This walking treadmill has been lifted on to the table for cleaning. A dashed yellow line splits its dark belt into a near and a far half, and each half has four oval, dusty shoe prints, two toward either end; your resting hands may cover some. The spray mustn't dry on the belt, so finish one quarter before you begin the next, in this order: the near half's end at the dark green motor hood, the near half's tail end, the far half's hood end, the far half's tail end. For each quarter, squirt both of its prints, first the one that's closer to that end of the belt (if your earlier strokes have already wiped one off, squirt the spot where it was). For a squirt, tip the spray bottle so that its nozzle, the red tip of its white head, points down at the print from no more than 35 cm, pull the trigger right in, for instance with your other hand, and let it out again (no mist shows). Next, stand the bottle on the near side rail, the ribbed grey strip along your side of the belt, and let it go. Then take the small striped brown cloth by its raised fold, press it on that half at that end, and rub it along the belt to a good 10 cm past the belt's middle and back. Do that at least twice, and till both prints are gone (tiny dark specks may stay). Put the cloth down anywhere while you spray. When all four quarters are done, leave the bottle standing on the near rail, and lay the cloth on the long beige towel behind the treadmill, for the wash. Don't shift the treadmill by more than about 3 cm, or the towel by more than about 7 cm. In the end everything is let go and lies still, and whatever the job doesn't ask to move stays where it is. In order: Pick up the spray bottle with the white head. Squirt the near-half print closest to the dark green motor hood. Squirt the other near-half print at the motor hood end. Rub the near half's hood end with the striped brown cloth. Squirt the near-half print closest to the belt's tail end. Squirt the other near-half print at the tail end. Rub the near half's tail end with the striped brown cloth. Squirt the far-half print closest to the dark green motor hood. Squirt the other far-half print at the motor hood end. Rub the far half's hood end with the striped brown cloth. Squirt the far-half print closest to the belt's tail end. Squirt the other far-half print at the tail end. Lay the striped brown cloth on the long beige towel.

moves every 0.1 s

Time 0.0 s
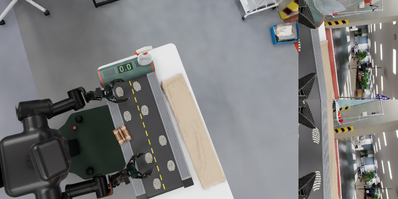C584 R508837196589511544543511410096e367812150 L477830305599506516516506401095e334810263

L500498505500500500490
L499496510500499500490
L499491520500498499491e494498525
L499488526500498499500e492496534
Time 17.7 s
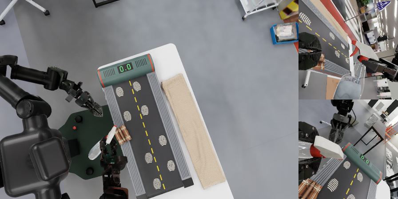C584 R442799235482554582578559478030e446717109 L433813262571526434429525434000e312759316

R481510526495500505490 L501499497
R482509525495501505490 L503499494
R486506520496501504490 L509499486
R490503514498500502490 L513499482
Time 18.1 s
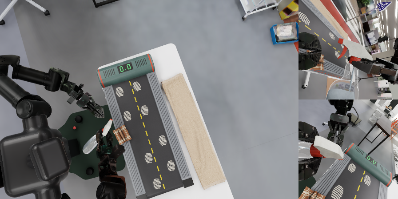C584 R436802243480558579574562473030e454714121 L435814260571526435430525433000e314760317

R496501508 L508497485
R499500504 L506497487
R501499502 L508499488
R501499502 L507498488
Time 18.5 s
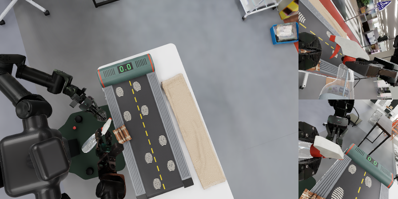C584 R435803244479559578574562473030e455714123 L439813255571526435430525433000e317762320

R501499502 L505498490e504507501
R501499502 L504499492e503507500
L503498494
L503499495
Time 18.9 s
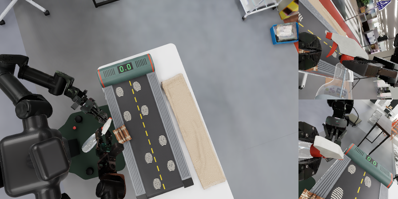C584 R435802245479559578573562473030e455714123 L441813252571526434430525433000e319765320

L504499494
L504499493
L503498494
L501498496
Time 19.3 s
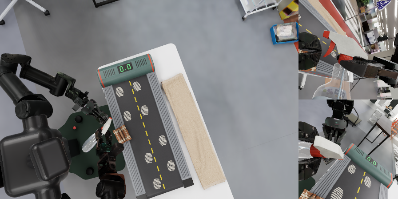C584 R435802245479559578573562473030e455714123 L442813250571526434430525434000e321766322

L500499498
hold
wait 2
R500508503502502500490
R500515507504503499490
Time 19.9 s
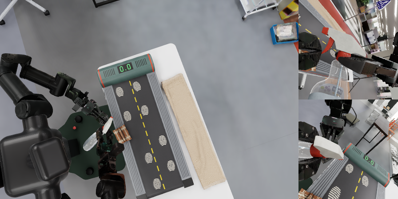C584 R437804247482557580574562473030e456716124 L442813250571526434429525434000e321766322

R496519505501501501490
R496518504498499502490 L500498499
R499517505497498502490 L500494496
R501517505497498502490 L500491494
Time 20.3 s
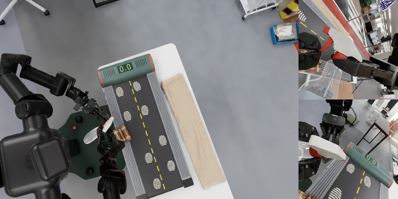C584 R436809249480557580573563474030e460720129 L443817253572529437430525433000e321766322

R501512502497499501490 L499487491498502497500
R501512501 L499483488498502496500
R502513502 L499481487497503496500
R503514503 L498479485496503496500
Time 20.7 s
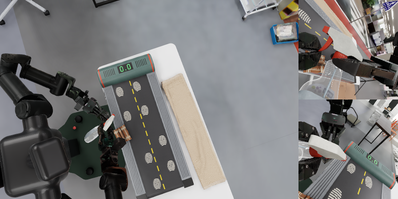C584 R436812251479557579573563474030e462721132 L443819254572531438431525432000e321766321

R503511501 L498477484496504495500
R504511501 L499479484496504496500
R503512501 L499479485496504496500
R504513501 L499477484496504496500
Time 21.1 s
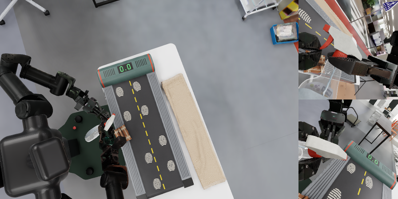C584 R437813253479557579573563474030e463722134 L443820255572531438431525432000e321766321

R504513501 L499476483496504495500
R504512500 L498474481496504495500
R504510499 L498473480496504494500
R504509498 L499472480496504494500
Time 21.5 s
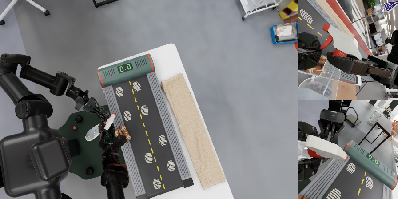C584 R437814254478557579573564475030e464723136 L443821256572532439431525432000e321766321

R504508497 L499472480495505494500
R504508497 L499472480495505495500
R504508497 L499472480495505495500
R504508497 L499472480496505494500
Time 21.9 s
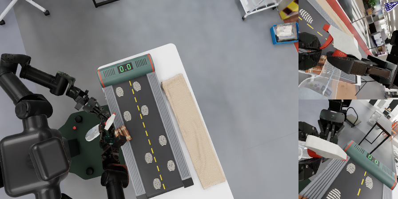C584 R437814254478557579573564475030e464723136 L443821255572532439431525432000e321766321

R504508497 L499472480496505494500
R504508497 L499472480496505494500
R504508497 L499472480495505494500
R504508497 L499472480495505494500
R504508496 L499472480495505494500
R503508496 L498472480496505494500
R503508497 L498472480496504495500
R504512499 L499472480495504495500
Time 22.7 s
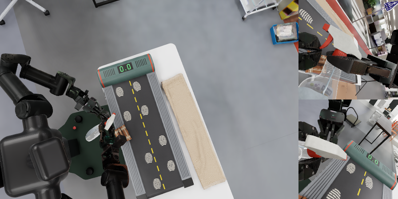C584 R437815254478557579573564475030e464723136 L443821255572533439431525432000e321766321

R506516502 L499472480495505494500
R506519504 L499472480495505494500
R506519503 L499471480496505494500
R505519502 L499470479495505494500
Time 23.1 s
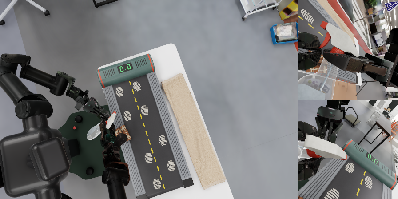C584 R438817256478556580573564475031e465725138 L443821256572533439431524431000e321766321

R505519501 L499470479495505494500
R505519501 L499468478495505493500
R505522503 L499468478495505493500
R505523503 L499468478495505493500
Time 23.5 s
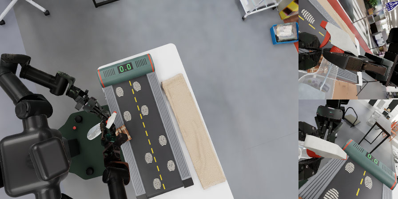C584 R438817257478556580573564475030e465726139 L443822256572534440431525432000e321766321

R505522503 L499468477495505493500
R504522503 L499468477494505493500
R504521502 L499467477494505494500
R504521503 L500466478494505493500
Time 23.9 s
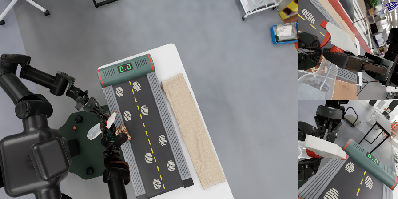C584 R438818257478556580573564475030e465726139 L443822256572534440432524431000e321766321

R504520502 L500466477495505493500
R504520502 L500466477495506493500
R504520502 L500466477495506493500
R504520501 L499466476495505493500
R504520501 L499466477494505493500
R504520501 L500466477494505493500
R504520501497501499490 L500466476494506493500
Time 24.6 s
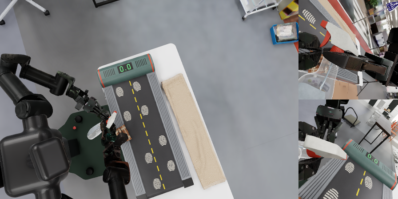C584 R438818257478556580573564475030e466727139 L443822256572534440432524431000e321766321

R504520501497501499490 L500466476494506493500
R503520501497501500490 L499466476495506493500
R503520501497501500490 L499466477495505493500
R503519501497501500490 L499466477495505493500
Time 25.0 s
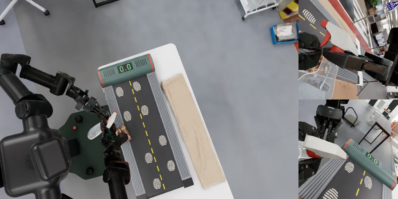C584 R438818257478556580573564475030e466727139 L443823256572534440431524431000e321766321

R503519501497501500490 L500465476494505493500
R504519500497501500490e503504512 L500465476494505493500
R504519500497501500490e503504512 L500465476494506493500
R504519500497501499490 L500465476494506492500
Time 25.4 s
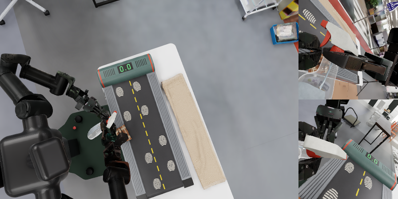C584 R438818257478556580573564476030e466727139 L443823256572534440431524431000e321766321

R503519500497501499490 L500465476495506492500
R503519500496501500490 L500465476495505493500
R503518500497501500490 L500464476494505493500
R503518500497501500490 L500464476494505492500
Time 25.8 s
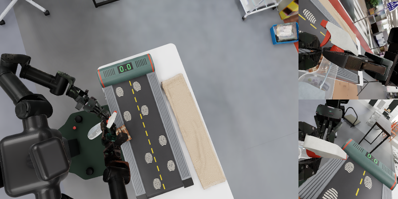C584 R439818258478556580573563476030e466726140 L443823257572534440432524431000e321766321

R503518500497501500490 L500464476494506492500
R503517500497501500490 L500464476494506492500
R503517500497501500490 L500464476494506492500
R503517499497501500490 L500463476494506492500
R503516499497501500490 L500463476494506492500
R503516499497501500490 L500463476494506492500
R500506493497501500490 L500463476494506492500
R498496486497501500490 L500463476494506492500
